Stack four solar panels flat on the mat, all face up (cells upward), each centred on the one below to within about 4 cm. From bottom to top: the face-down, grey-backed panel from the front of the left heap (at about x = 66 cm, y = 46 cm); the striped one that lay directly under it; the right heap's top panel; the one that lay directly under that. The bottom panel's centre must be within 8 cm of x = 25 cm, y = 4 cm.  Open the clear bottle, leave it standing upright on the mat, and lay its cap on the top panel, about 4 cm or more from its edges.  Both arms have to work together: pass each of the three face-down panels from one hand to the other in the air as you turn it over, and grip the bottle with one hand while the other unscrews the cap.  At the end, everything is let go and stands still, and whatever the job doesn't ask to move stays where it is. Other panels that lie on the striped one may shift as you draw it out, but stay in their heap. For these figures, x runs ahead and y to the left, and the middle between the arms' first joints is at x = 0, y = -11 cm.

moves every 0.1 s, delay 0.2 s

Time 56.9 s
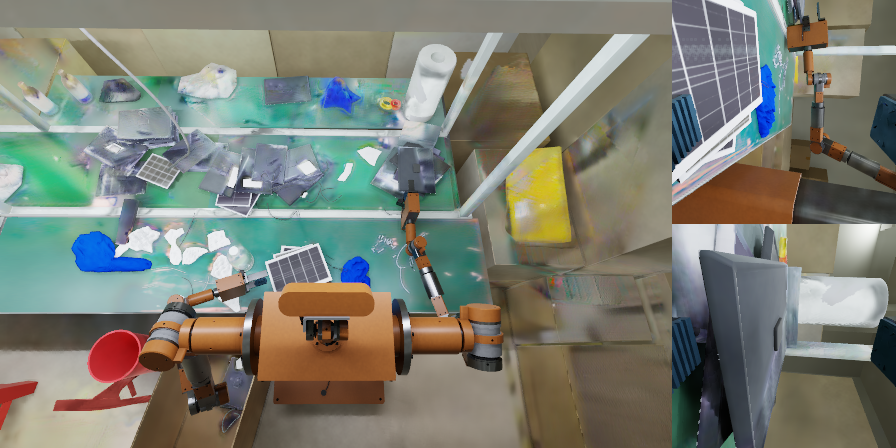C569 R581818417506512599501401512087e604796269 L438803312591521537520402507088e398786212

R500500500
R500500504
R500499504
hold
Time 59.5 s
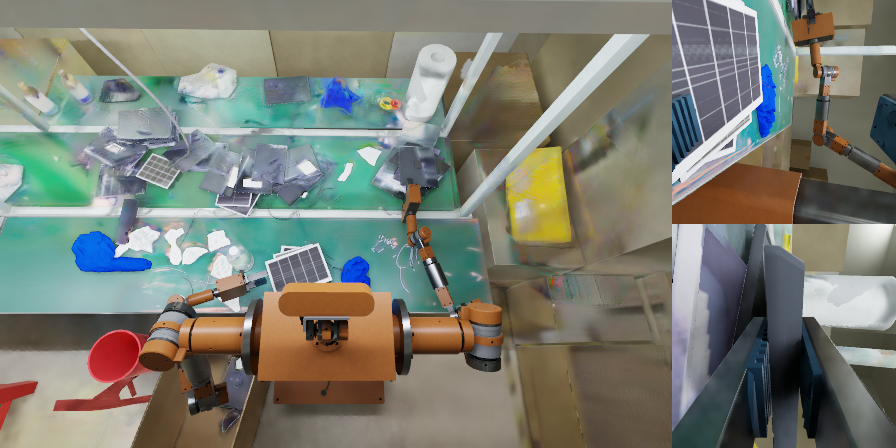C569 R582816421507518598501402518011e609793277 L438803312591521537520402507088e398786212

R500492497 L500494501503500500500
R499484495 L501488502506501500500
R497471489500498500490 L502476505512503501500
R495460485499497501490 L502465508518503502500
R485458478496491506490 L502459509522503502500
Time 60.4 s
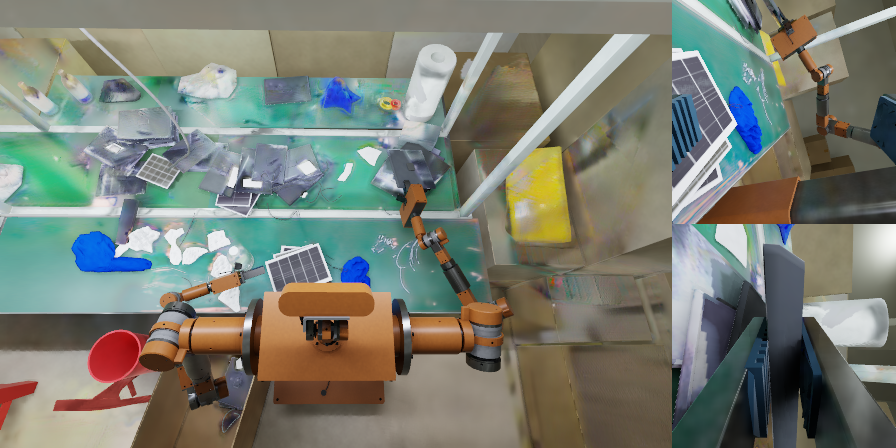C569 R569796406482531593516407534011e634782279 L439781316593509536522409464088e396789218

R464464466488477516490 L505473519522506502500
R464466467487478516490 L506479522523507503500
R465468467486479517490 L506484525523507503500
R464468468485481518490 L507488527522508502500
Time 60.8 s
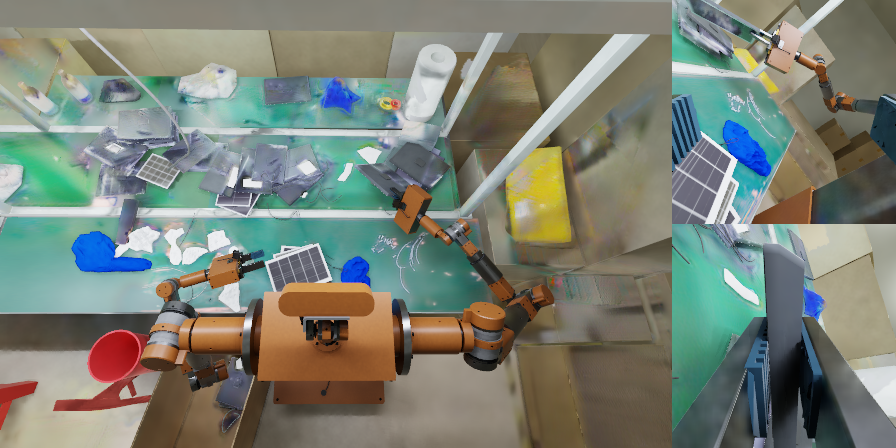C569 R552782389443539572523423560011e654765287 L441769324596501529521428434088e393793232

R465470469484482518490 L508491528522508503500
R463472469482483518490 L508492529522508503500
R463474469481485519490 L507492529522508503500
R462474468480485520490e477522509 L507492530522508503500
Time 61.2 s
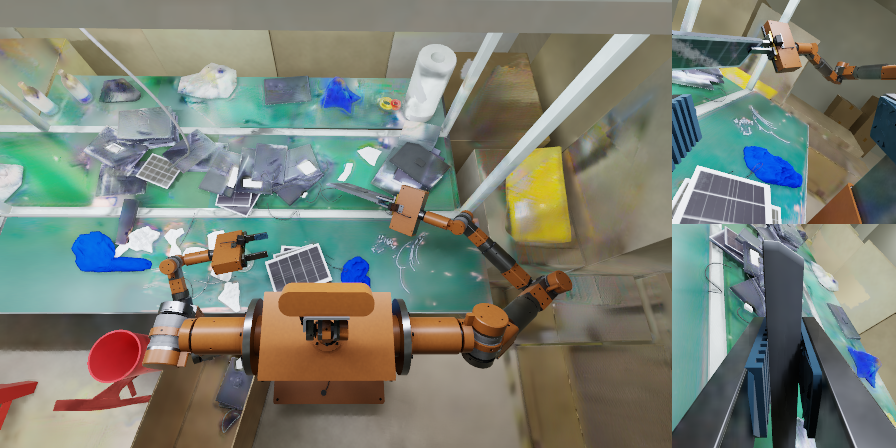C569 R536770374416534542521449583011e658757294 L445765335598497517514455412088e390795252

R461474468479485519490 L508493530522508503500
R461474468479485519490 L507493527520507502500
R462474468480485520490 L506492525519507502500
R471480476485489515490 L505494519514505502500
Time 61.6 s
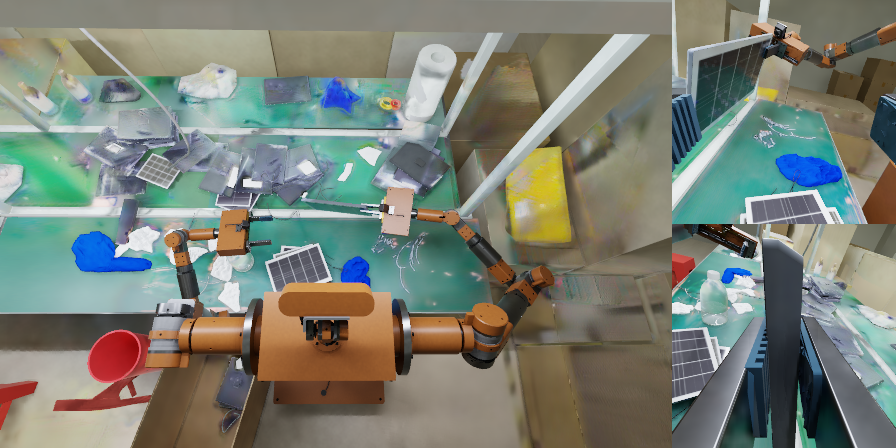C569 R520758360402516513511484598011e649764298 L448763347600498505505486401088e389794272

R480487484490493510490 L503496512508503501500
R490493492495496505490e487510500 L501499505503501500500
R498498498
hold
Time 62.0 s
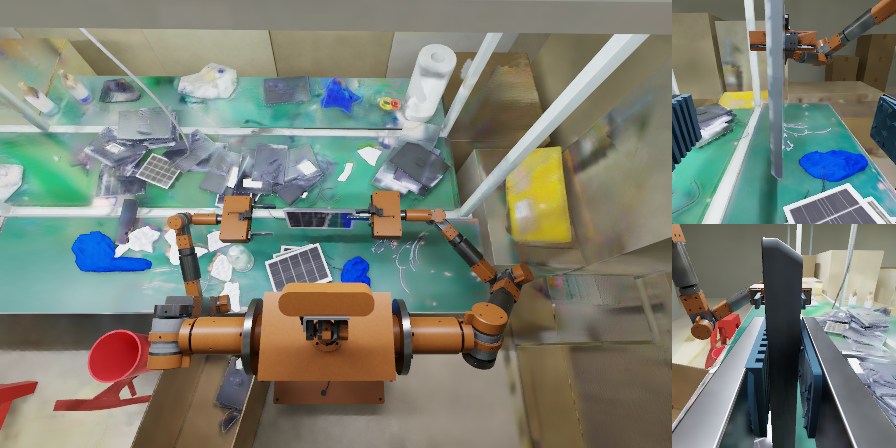C569 R511752353400501500500499600011e640770301 L449761352600499500500500400088e389792282

hold
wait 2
L506499500500500500493
L512500501500500500493
L523500501500500500477
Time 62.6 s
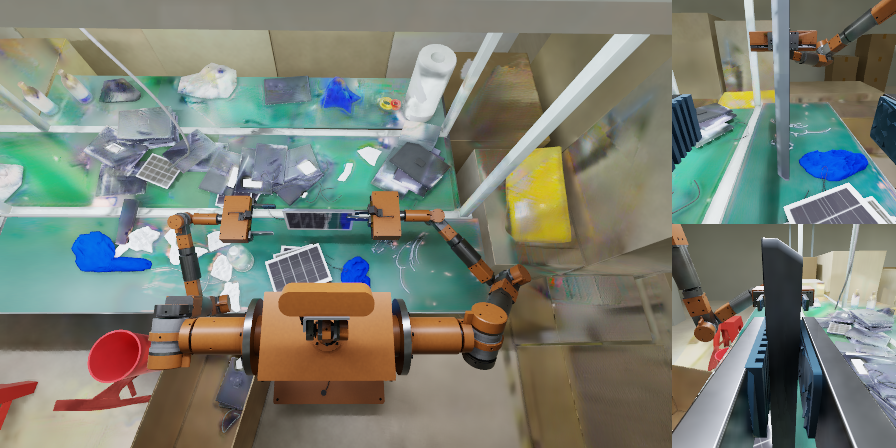C569 R511752353400500500500500600011e639771300 L449762353600500500500500400084e390792283

L532500501500500500479
L532499500500501500462
L529499500500501500471
L518499500500500500468
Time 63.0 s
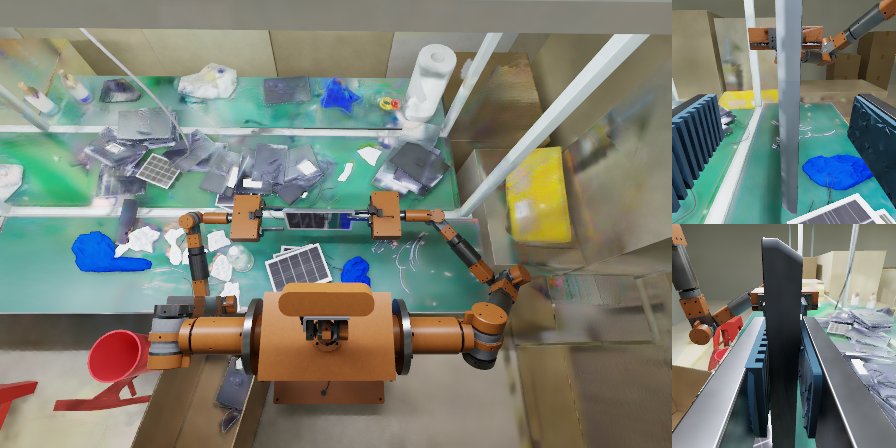C569 R511752353400500500500500600011e639771300 L459762354600500500500501400059e395793283

L509499500500500499480
L504500500500500500468
L501500500500500500474
L500500500500500500484
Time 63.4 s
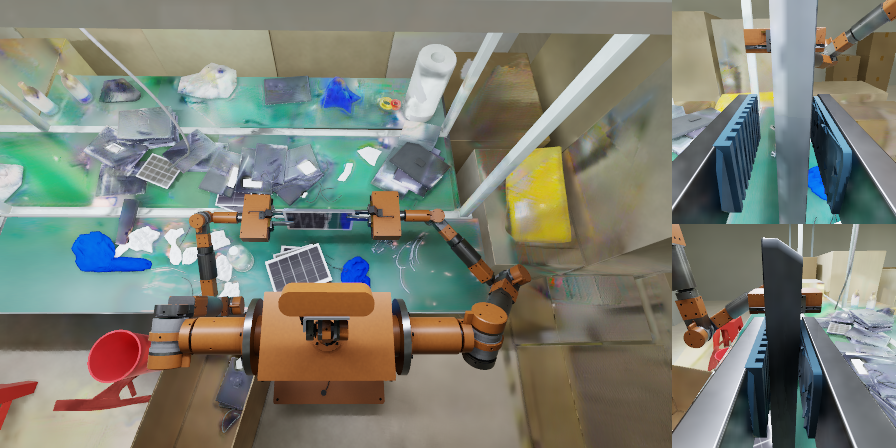C569 R511752353400500500500500600011e639771300 L466761354600500500500501400015e400793284

L500500500500500500490
L500500500500500500490
L500500500500500500490
R500500500500500500534
R501500500500500500534
R505501500501500500527
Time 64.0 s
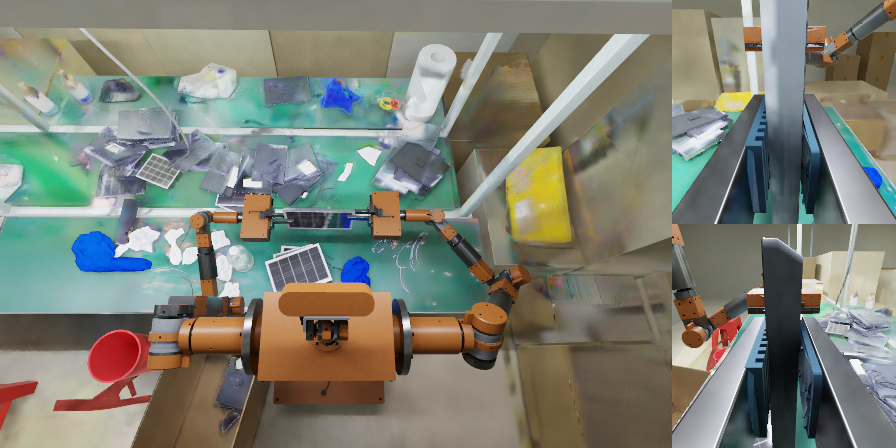C569 R511751353400500500500500600017e639771300 L466762354600500500500500400011e400793283

R509501500500500500515
R524500500500500500538 L495504487492499501490
R538500501500500499535 L490508474485499503490
R532501502500501499534 L484514461477498505490
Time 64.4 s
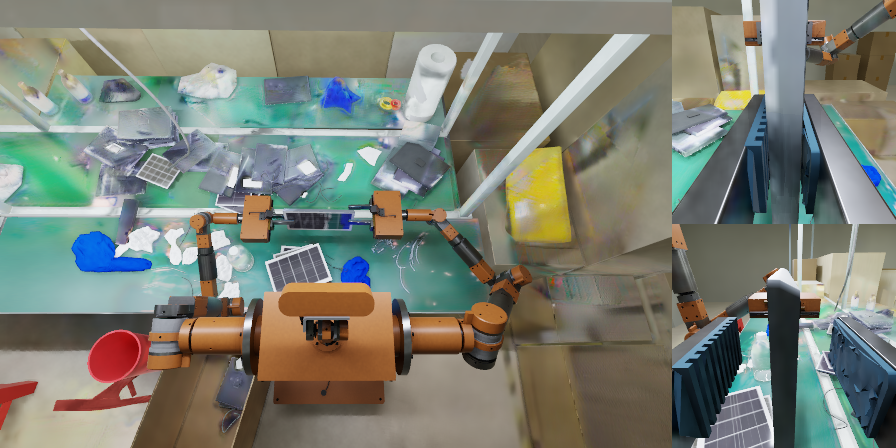C569 R516750353400499499499501600053e641770298 L466762352600500500500496400011e398794279

R521501501501501500522e508500488 L481516452471497506490
R510501500501500500510e502502493 L480519448469497506490
R503501501 L479519448469497506490
L481520454470495505490
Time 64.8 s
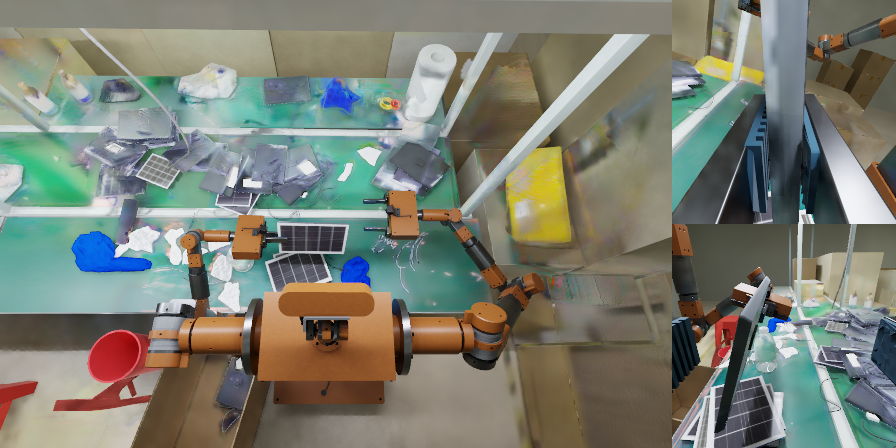C569 R526750353400500500500500600088e646769294 L458768333600509502505457410011e393796263

L484521461470493505490
L487524470471490504490
L490526478473488504490
L493528488473485503490
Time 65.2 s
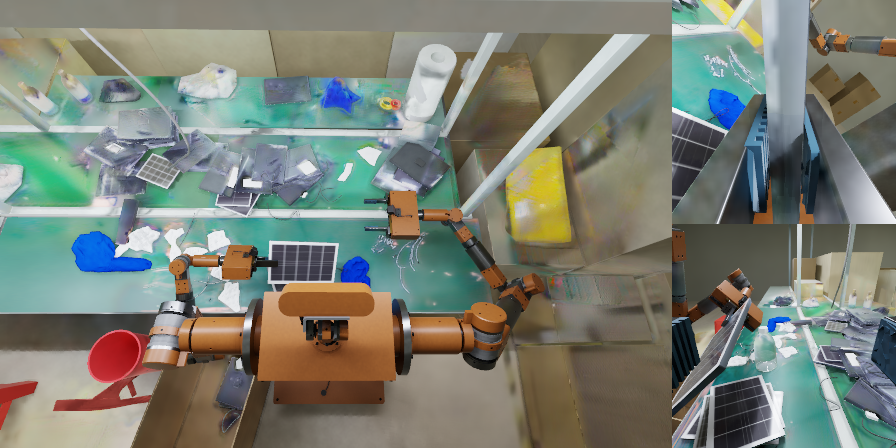C569 R526751353400500500500500600088e646769294 L451778317598518506518423439011e388794242

L496530496474482503490
L498531501476480504490
L500531504476480504490
L500530504478482503490
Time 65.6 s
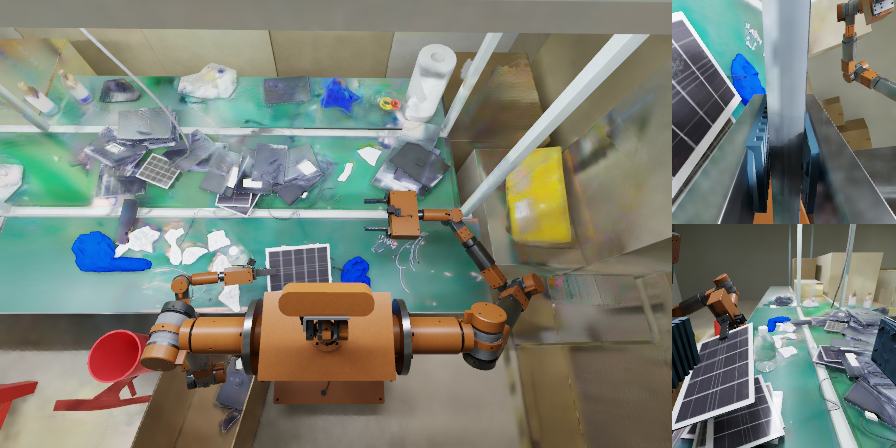C569 R526751353400500500500500600088e646769294 L448791315593529523534408480011e395792226

L500529503481483502490
L501525502488490501490
L501520501495497500490
L500518500499499500515
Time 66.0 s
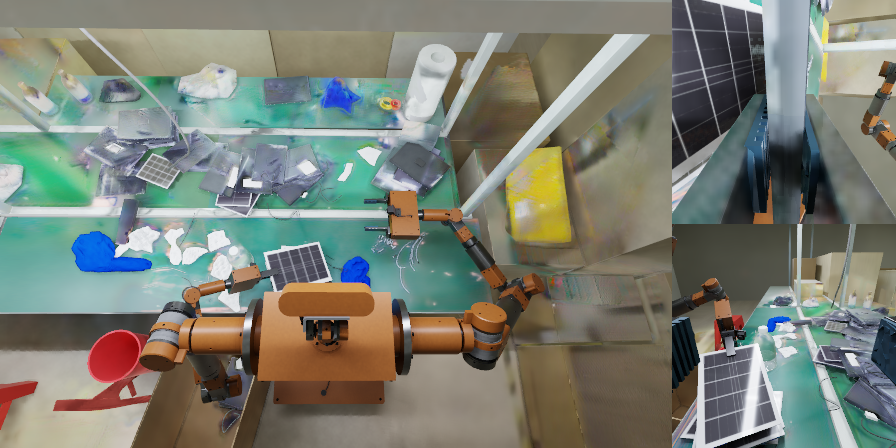C569 R526751353400500500500500600088e646769294 L449803316585540534537408514011e406790218

L500515499500499500515
L499514499500500500536
L499514499500500500527
L498513499500500500540
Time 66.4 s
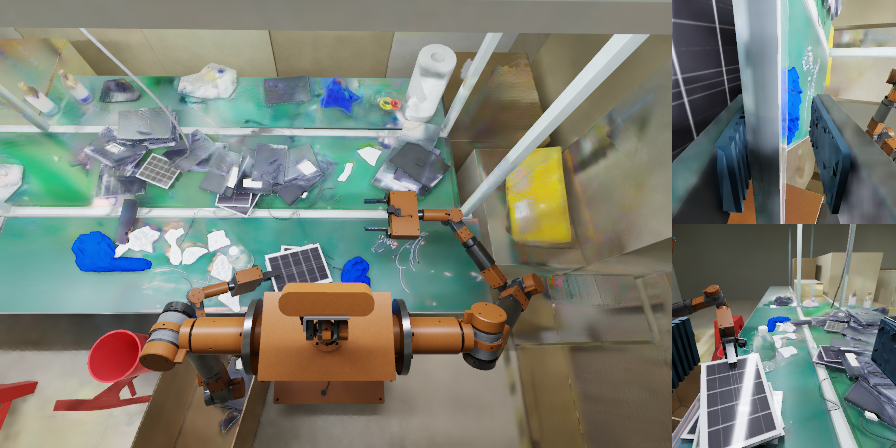C569 R526751353400500500500500600088e646769294 L448809316585540535538408514034e409789217

L499513499499500500531
L499510500499500500529
L499506500500500500516
L500503500
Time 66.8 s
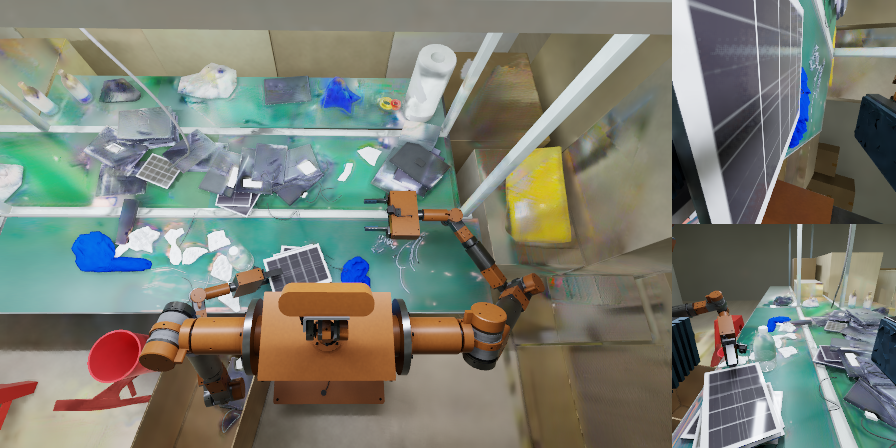C569 R526751353400500500500500600088e646769294 L448814316585540534537408515077e409789217

hold
hold
hold
L495500498
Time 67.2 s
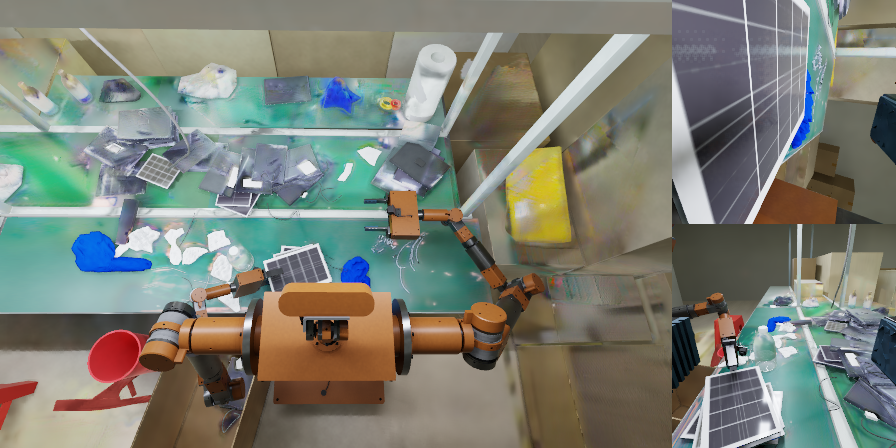C569 R526751353400500500500500600088e646769294 L448815316585540534537408515088e408789216

L490500496
L483499493
L477498490500500499500
R497502499 L480483492503500494500
R493505497 L486468494505500489500
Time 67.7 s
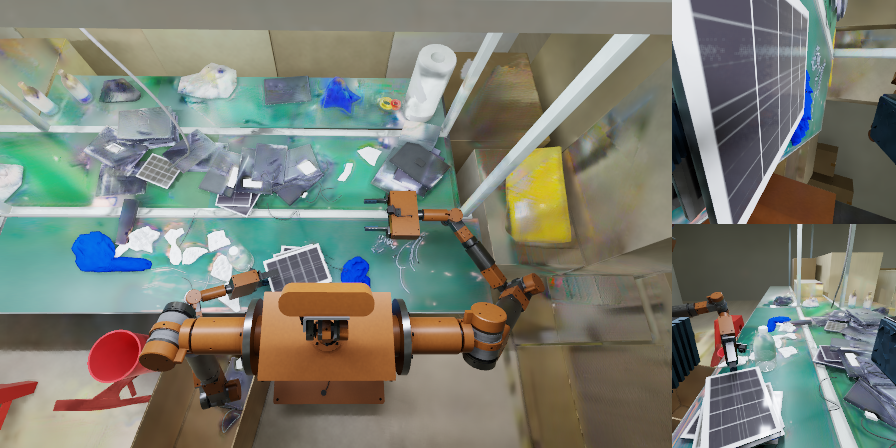C569 R526751353400500500500500600088e646769294 L442814314585538535536408514088e404788214

R485512494501500499500 L485457497514500492500
R478517492 L483451498522500497500
R467524487501500498500 L478451500528502505500
R460530484502500497500 L474454502532502512500
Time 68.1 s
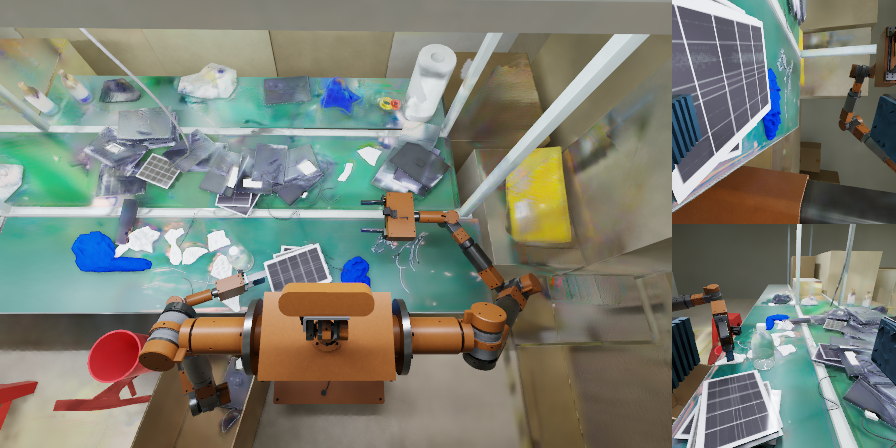C569 R520755352400501501501499600088e643772293 L435796312589520540525403494088e396786212

R454534480502499497500 L474458512526510517500
R450537479502499497500e464525494 L475463521518518522500
R448537479502500497500e460526493 L477471526514524526500
R448535481501500498500 L480480527510526529500
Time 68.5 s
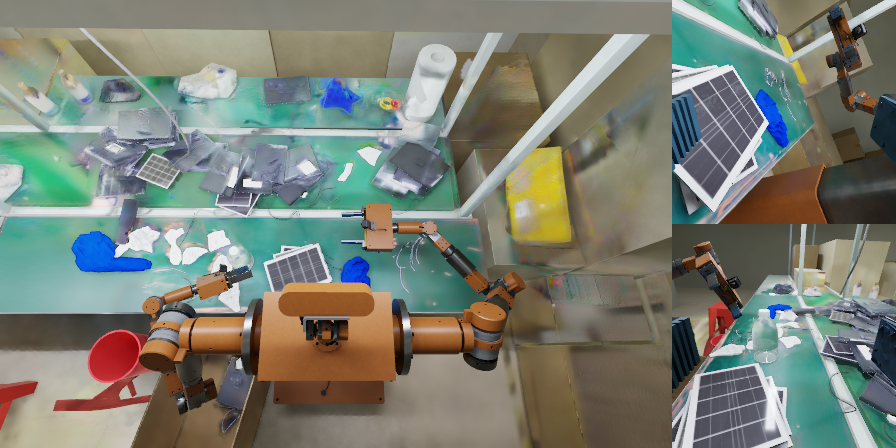C569 R501770344400507500500494600088e633779293 L424779316590527535541421455088e379783222

R448531483501500498500 L483492523508524532495
R448528485500501497500 L485502518508523533495
R449522487499502498500 L486507515508523533494
R449518490498503498500e453516491 L487507515507523532500
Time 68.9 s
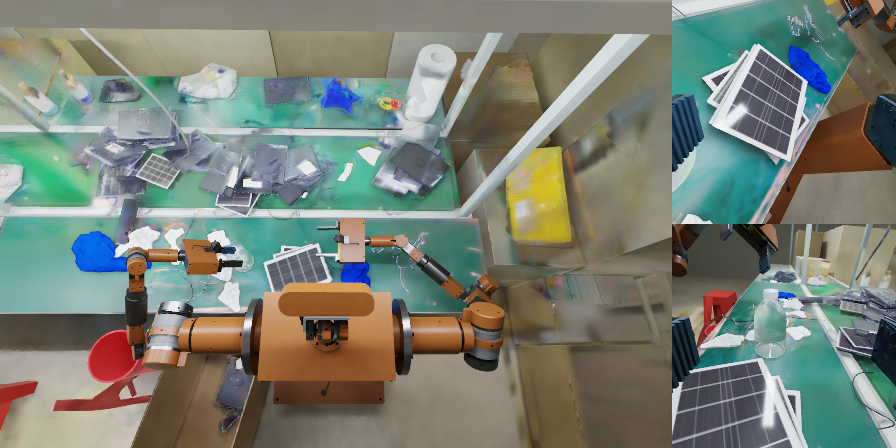C569 R480784338401511503502492600088e616787291 L417776324577564508549449429084e347775258

R448514492498503498500e449515489 L488506515507523532494
R447510494497504499500 L488506515508523532495
R448510494497504498500 L489505515508523532494
R448510493497503498500 L490505516508522531495
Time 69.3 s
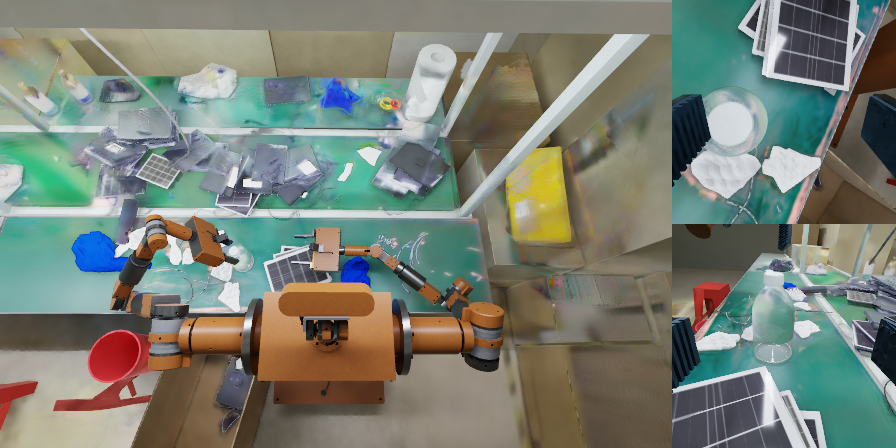C569 R458791336401514508508495600088e597792289 L411780330537593496539480410077e339761291

R448510494497504498500e446505484 L494503513506517523500
R449510494497504498500e443504478 L498502508504512515500
R461506494497503500500 L499501503502506507500e506493514
R473503496498502500500 Le497493504
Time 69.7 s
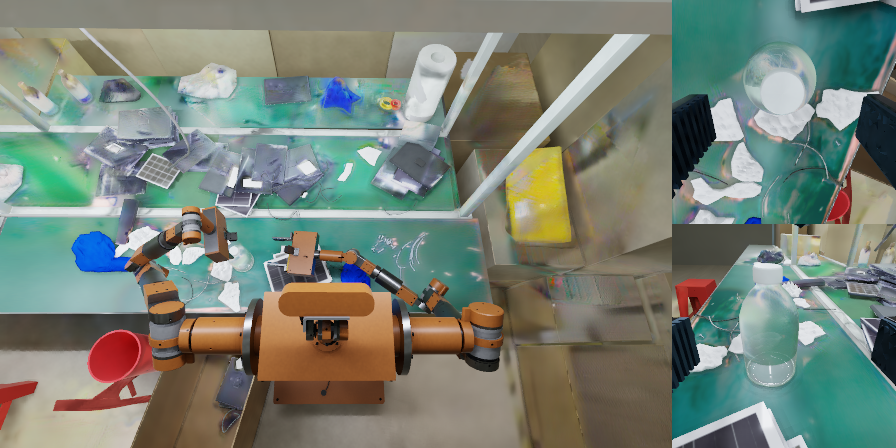C569 R437797334403519514513498599088e580793287 L407782335501600499518499402072e347755312

R487502498
R496500499
hold
hold
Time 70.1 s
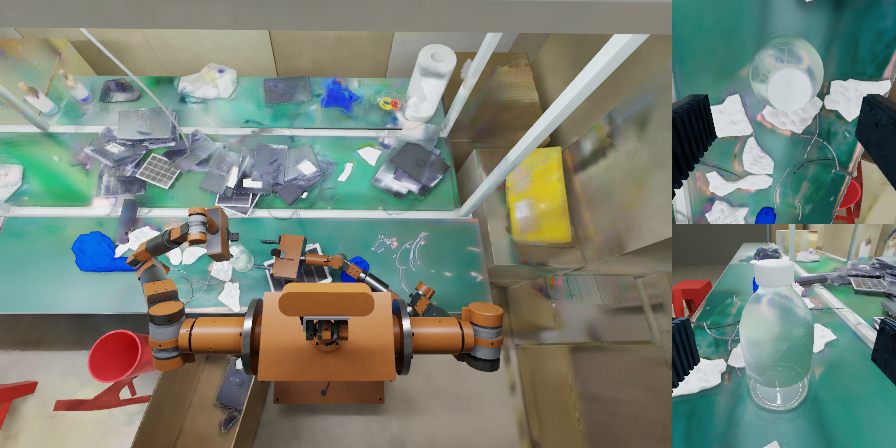C569 R430798333403519515515499599088e570793284 L408782335500600500516500401072e348754314

R493503500 L500502500500506500500
R486505500 L500504500500513500500
R476507499 L500506499500525500495
R468509499e464493492 L500508499500534500495
R466506500e462491491 L500510499500537501495
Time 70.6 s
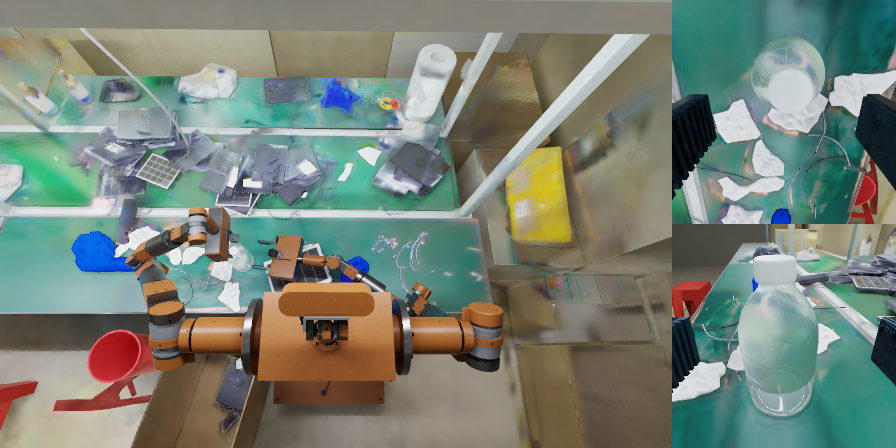C569 R425800332403519515516501599088e564792283 L408783335501600501494501400070e347753314

R469502502 L500510499500537501500
R472502502 L500510498499537500500
R473500503 L499510498500536500500
R479499503 L499511499500528500495
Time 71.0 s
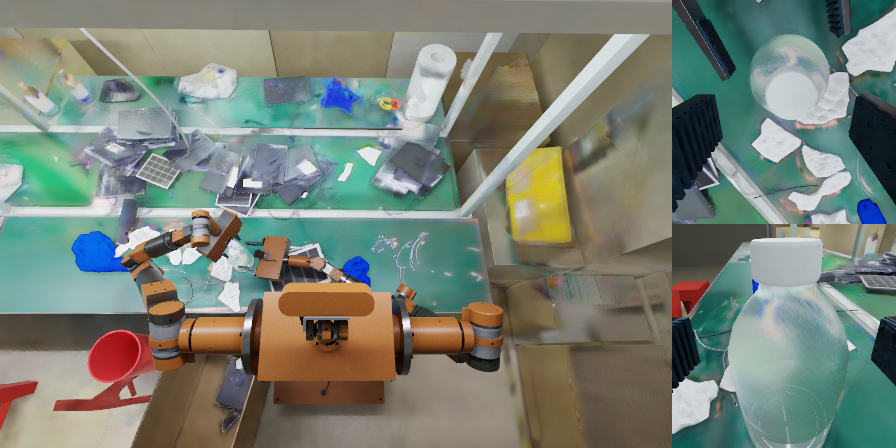C569 R413803333403519515515501599088e553789282 L408786335501600501447501416065e345752313

R485499501 L499512499500520501495
R493500500 L499512499500511501492
L500512499499504500493
L500509499499501500495
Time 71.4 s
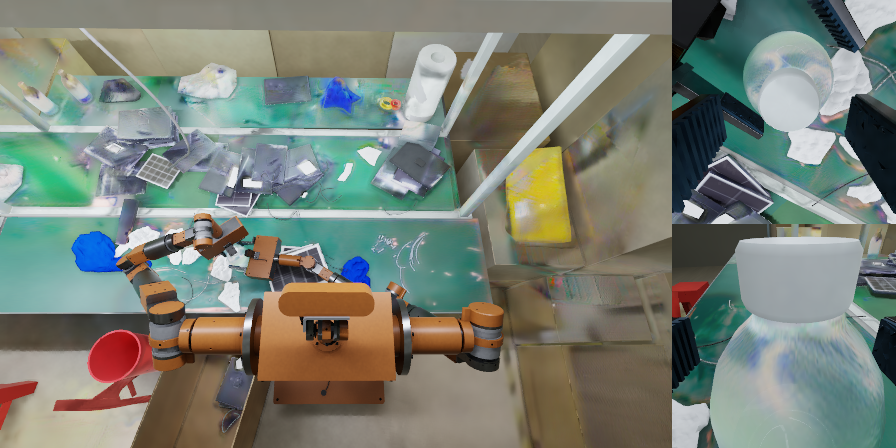C569 R405803333403519514515501599088e545785282 L408792335500600501418501442058e343752310

L499507499
R500500501500500500495 L500503500500500500490
R500500500500500500495 L500501500500500500495e502505498
R500500500500500500490 L500500500500500500490e502504498
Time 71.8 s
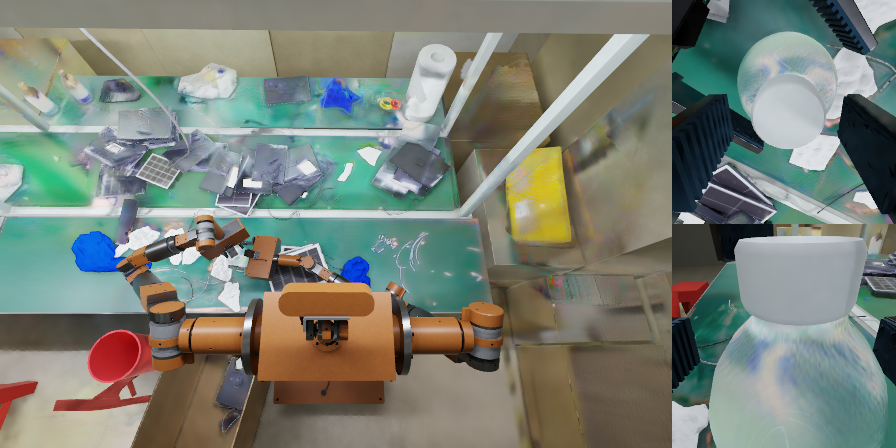C569 R405803333403519515515501599086e544785282 L408794334500600500418500443049e343754309

R500500500500500500490 L500500500500500500490
R500500500500500500490 L500500500500500500490
R500500500500500500490 L500500500500500500490
R500500500500500500490 L500500500500500500490
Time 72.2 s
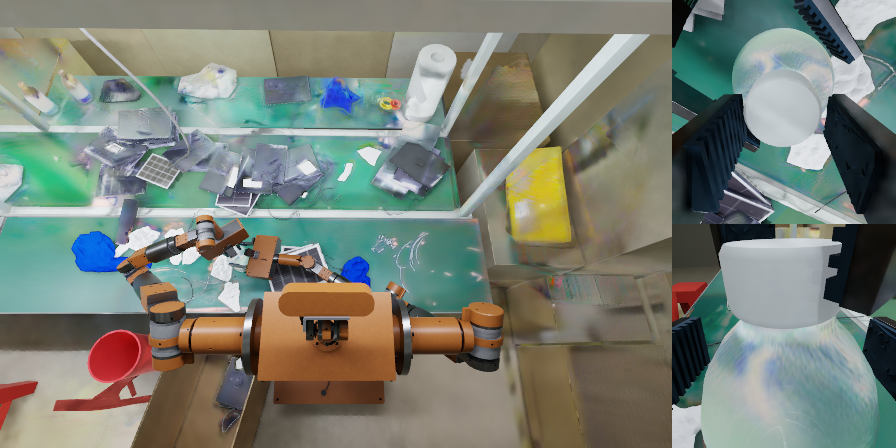C569 R405803334403519515516501599076e544785282 L408795334500600500418500443038e343754308

R500500500500500500490 L500500500500500500490
R500500500500500500495 L500500500500500500495
R500500500500500500495 L500500500500500500495
R500500500500500500495 L500500500500500500495
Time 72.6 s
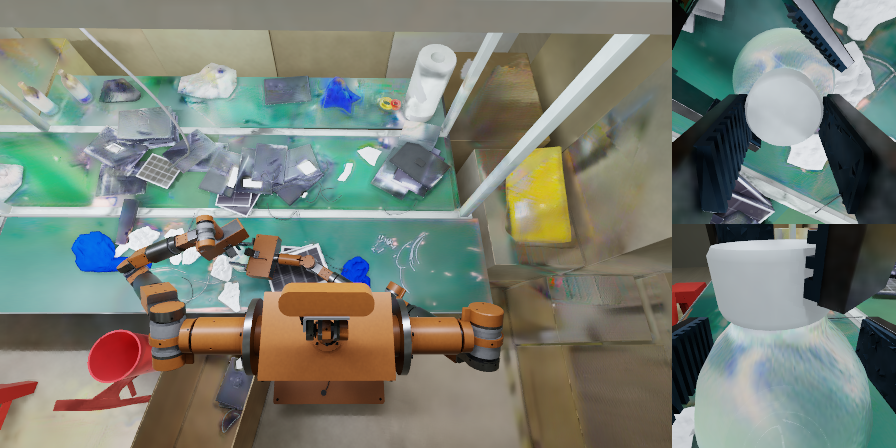C569 R405803335403519516516501599070e544785283 L408795334500600500418500443035e343754308

R500500500500500500505 L500500500500500500505
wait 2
L500500500500495500500
L500500500500490500500
L500500500500479500500
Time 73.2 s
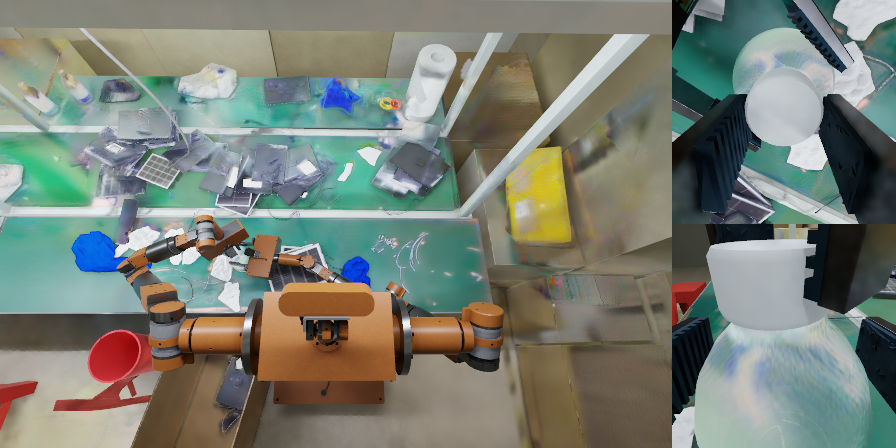C569 R405803335403519516516501599070e544785283 L408795334500600500419500442035e343754308

L500500500500469500500
L501499500500461500500
L501499500501457500500
L501499500501456499500
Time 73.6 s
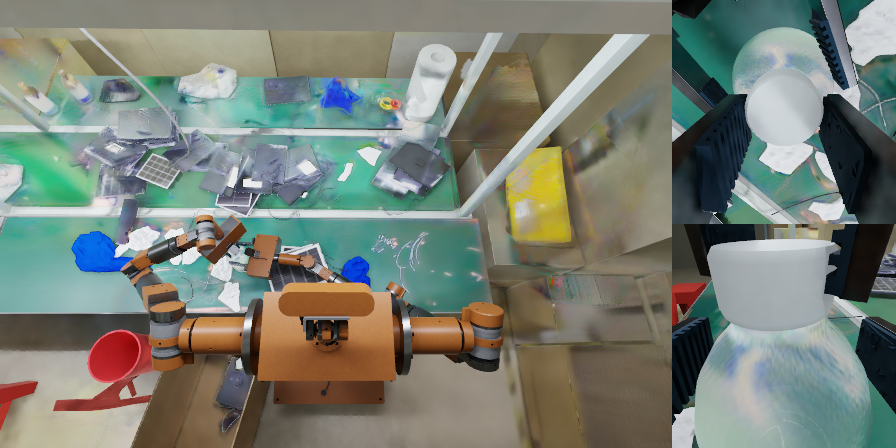C569 R405803335403519516516501599070e544785283 L407795334499600499453499412035e346758307

L501500500500456499500
L501500500500456500500
L502499500500457500500
L502498501500458499500
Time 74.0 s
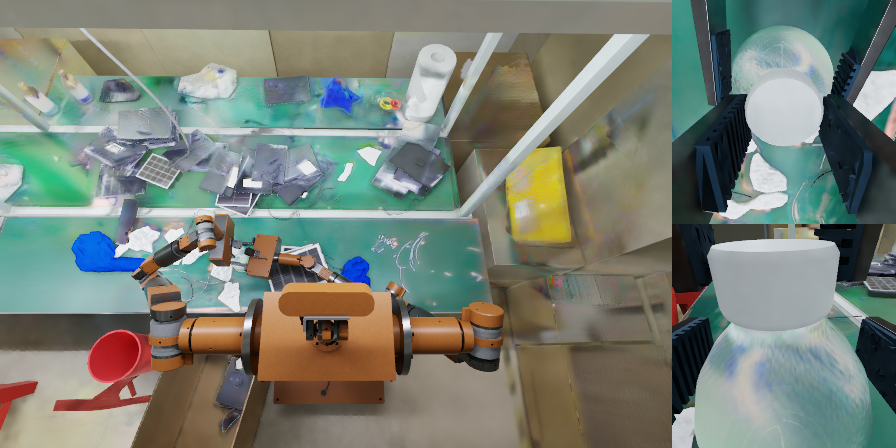C569 R405803335403519516516501599070e544785283 L407795334499600499510499400035e350764305

L501498501500459499500
L501498500500459500500
L502497500500460500500
L502497500501462499500
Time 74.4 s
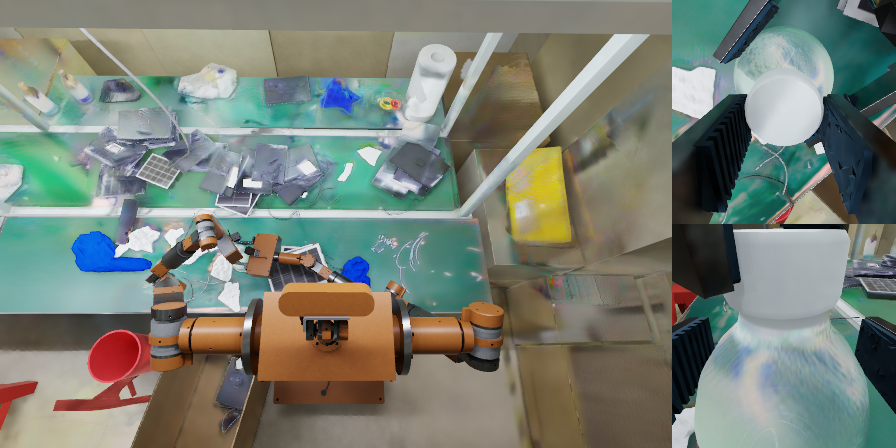C569 R405802336403519516516500599070e544785283 L407793334500600500572500431035e359772304

L501497500501464499500
L501498500500474500500
L501499501500484500500
L501499501500493500500e499499501
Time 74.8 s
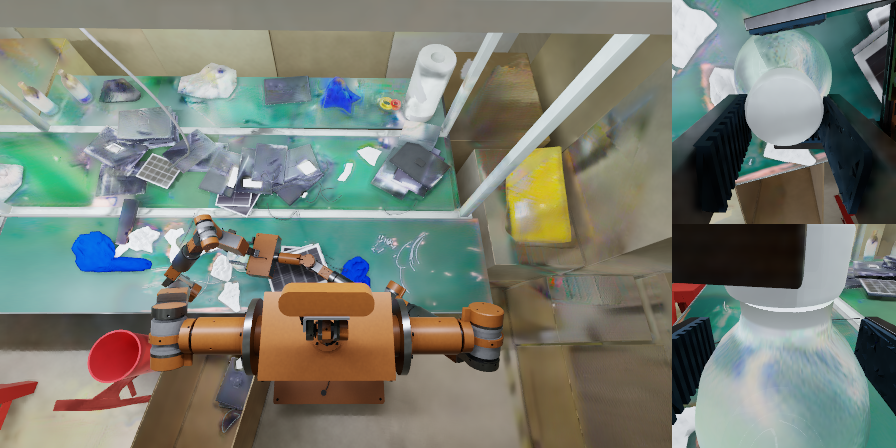C569 R405802335403519516516500599069e544785283 L408793334500600500597500475035e367777303

Le495497501
hold
hold
hold
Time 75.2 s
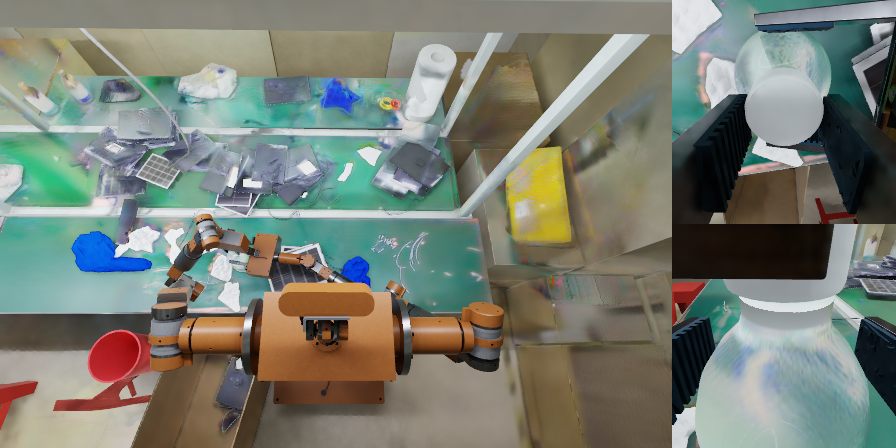C569 R405802336403519516516500599069e544785283 L408792334500600500598500481035e368777303

L500497500500502500500
L500495500500505500500
R500500500500500500519 L500491500500510499500
R500500500500500500519 L500487500500513500500
R500500500500500500512 L503487500500515500500
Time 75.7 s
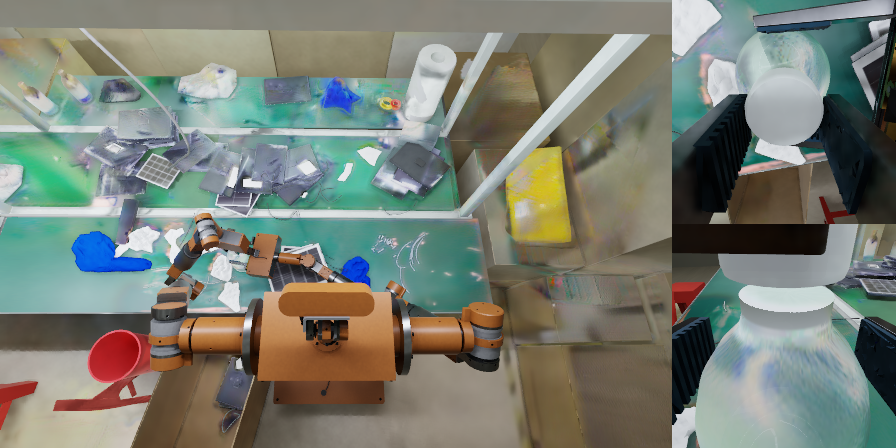C569 R405802335403519516516500599073e544785283 L408791334500600499597500476035e368776305

L506488500500517500500e491485515
R512500499 L514492498501522500500e494485516
R523500497 L520496496501526500500
R543501495 L528499493500530500500
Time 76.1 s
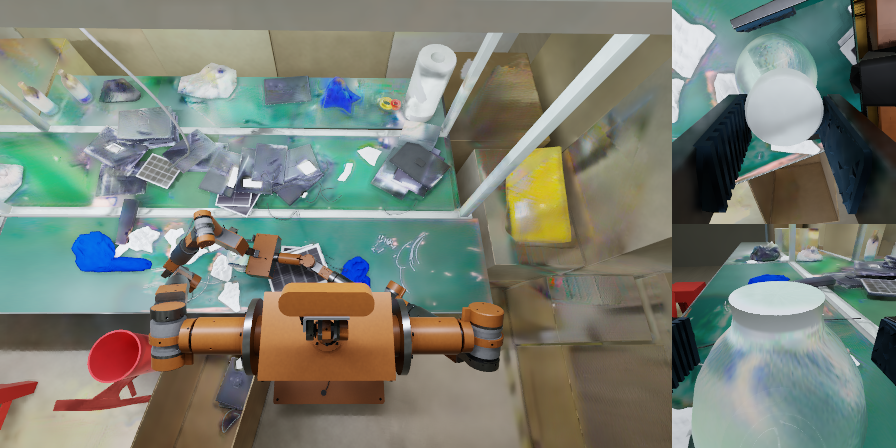C569 R406801334403518515515500599088e548786283 L410786334500600500586500449035e368772311

R557502492 L532501492500533500500
R563504492e554520479 L534502491500533500500
R563503492e552516476 L534502491500533500500
R563502494 L534502491500533500500
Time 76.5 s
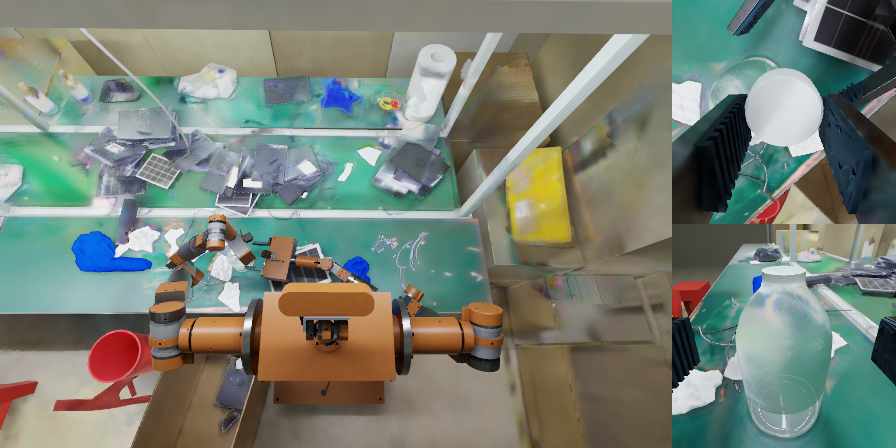C569 R427802330403519514514499599088e566793279 L423786330500600500553500415035e373770317

R563501494 L533502491500532500500
R563500497 L532507492500529500500
R562499500500502500500 L531512492500526500500e532513497
R561497504500503500500e546499478 L529519492500520500500e533521486
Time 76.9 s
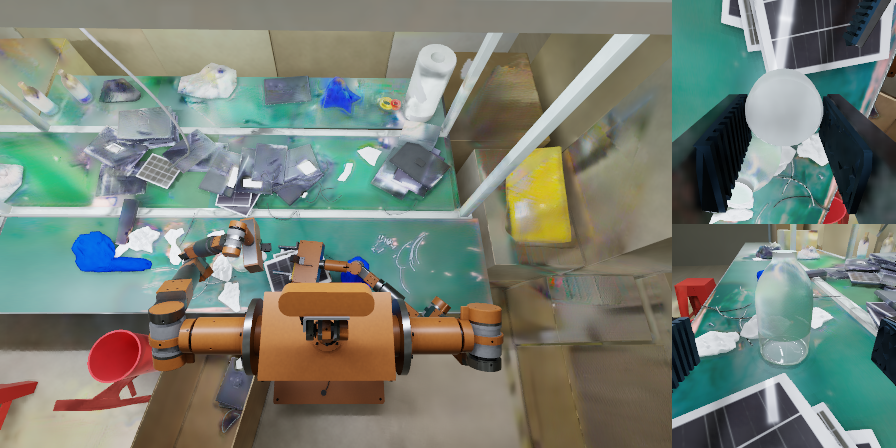C569 R453801328403518514515499599088e588797271 L438788327500600500508500400035e384770321

R561497505500503499500e543496479 L530526490499515500500
R560494510500504500500 L527534491499509501500
R560493513500505500500 L524540492500505501500e513524472
R560492517501506500500 L522542492e514527465
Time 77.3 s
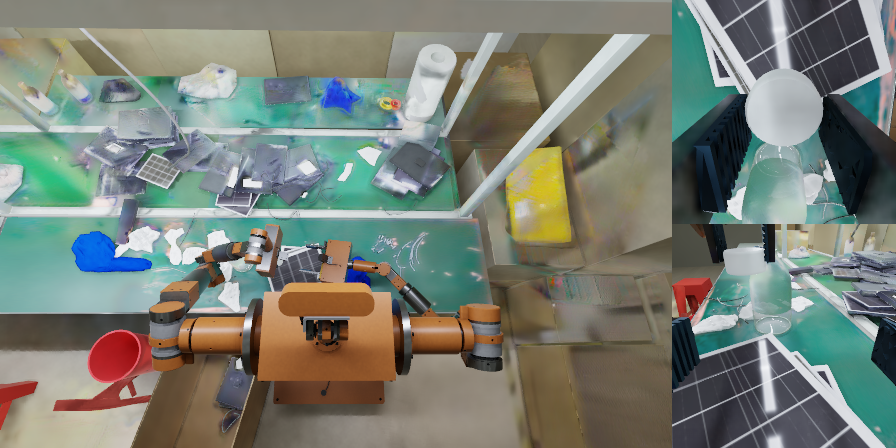C569 R479799330403518519519500598088e607796264 L451798325500600501484501401035e393776317

R559491518500505500500 L523543489
R558491519500505500500 L515537493
R558490520501506500500 L510531495e506516473
R543493514500504500500 L505523496e506514474
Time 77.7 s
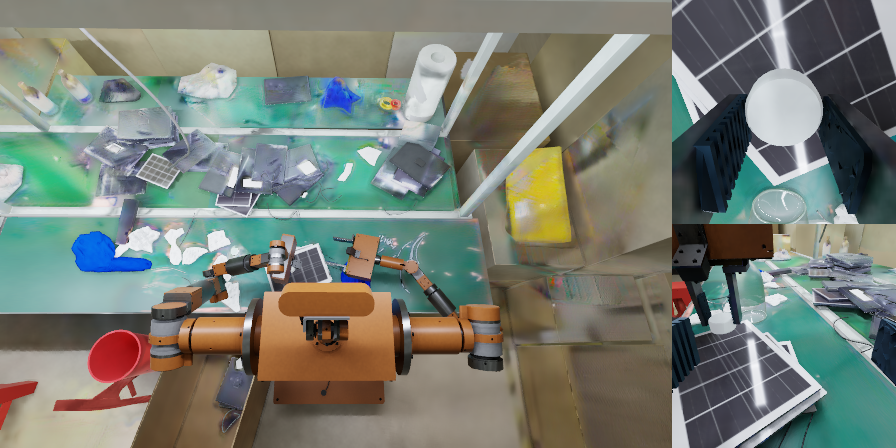C569 R500795337405517525526501597088e622792259 L459813323500600501482501402035e397784307

R528496509500503499500e510495491 L502517496
R513498505e502499494 L500512498
R504499501 L500508499e508509481
L500504500e509508483
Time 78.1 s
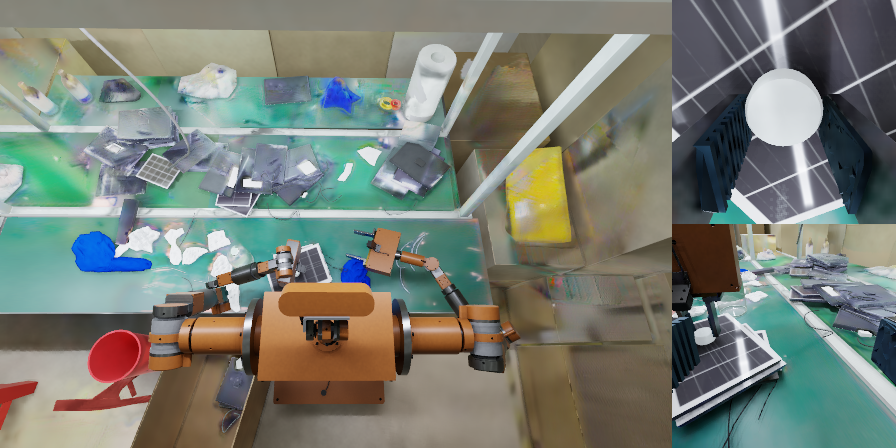C569 R517792342407518531531499595088e630788256 L462822321500600501482501402035e399789299

L502501497
hold
hold
hold
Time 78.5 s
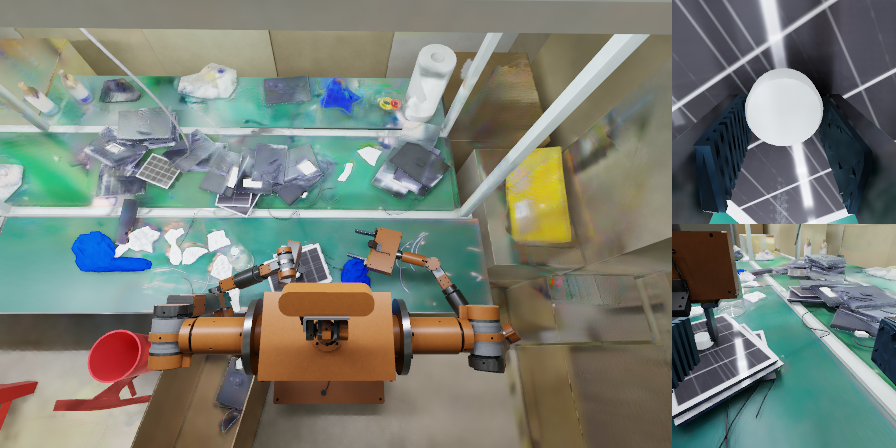C569 R517792342407518531531499595088e630788255 L462823321500600500482500402035e401791294

L500499500500500500523
L500496500500500500523
L500482500500500500519e521505490
L500469500500500499507e532504491
L504460498499500498508
